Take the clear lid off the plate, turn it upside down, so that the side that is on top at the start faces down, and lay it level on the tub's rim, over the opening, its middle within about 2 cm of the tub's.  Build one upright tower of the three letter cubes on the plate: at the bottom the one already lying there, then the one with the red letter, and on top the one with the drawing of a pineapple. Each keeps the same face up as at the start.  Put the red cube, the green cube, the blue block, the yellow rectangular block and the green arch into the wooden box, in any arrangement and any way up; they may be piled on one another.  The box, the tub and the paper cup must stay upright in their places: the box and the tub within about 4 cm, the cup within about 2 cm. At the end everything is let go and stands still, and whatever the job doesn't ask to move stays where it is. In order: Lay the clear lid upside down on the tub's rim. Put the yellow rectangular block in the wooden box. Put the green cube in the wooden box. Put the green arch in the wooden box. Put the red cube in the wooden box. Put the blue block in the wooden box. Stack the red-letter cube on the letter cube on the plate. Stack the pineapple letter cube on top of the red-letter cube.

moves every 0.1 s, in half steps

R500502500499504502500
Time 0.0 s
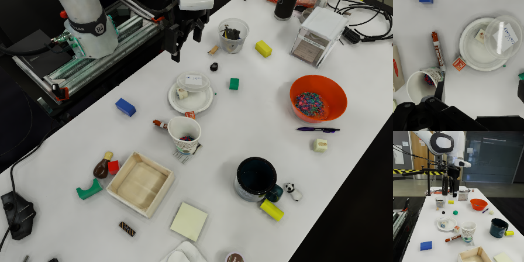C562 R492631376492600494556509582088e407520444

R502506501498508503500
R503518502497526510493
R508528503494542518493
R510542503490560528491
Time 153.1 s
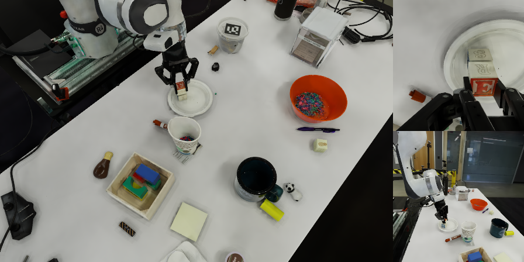C562 R486680382510594468595500531030e428525421

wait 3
R499496502
R499496502
R499496502
R499496502
R499496502
R499496502
R499496502
R499496502
R497496500
R497496500
R497496500
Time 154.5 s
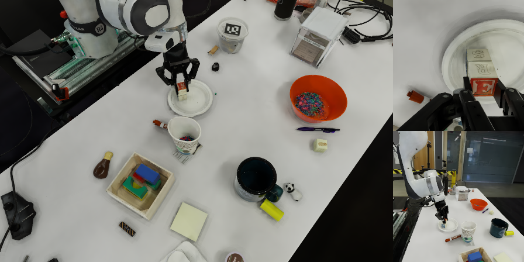C562 R487681382510594468595500531030e428525420

R497498500
R496498502
R496500502
hold
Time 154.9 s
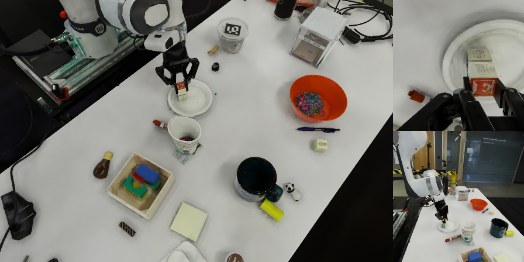C562 R486680382510594467595500531030e428525420

hold
R500500500500502500527
R501500498500500500527
R500500500500500500527
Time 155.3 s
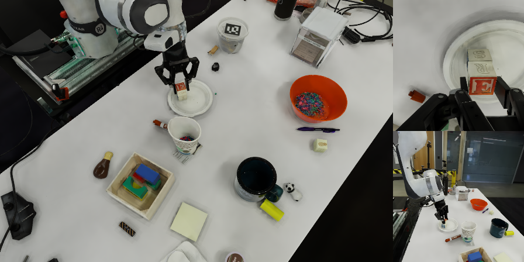C562 R486680382510594467595500531042e428525421

R500500500500500500518
R500500500500500500510
hold
hold
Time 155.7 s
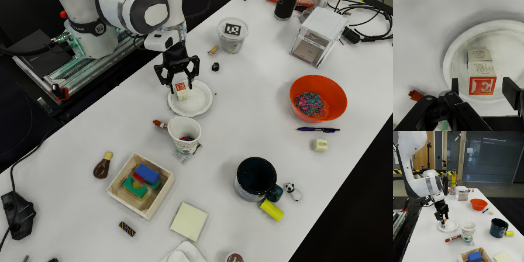C562 R486680382510594467595500531057e427525421

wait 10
R499490502
R498480506
R494448518
R489422527
R497418523500492500500
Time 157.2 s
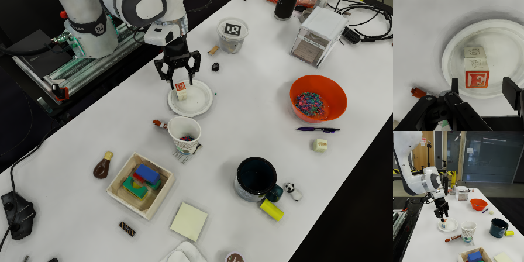C562 R487675384510594469596500528057e423523426

R504422518497486500500
R542456498496472502500
R579488478496458505500
R622520456498446506500
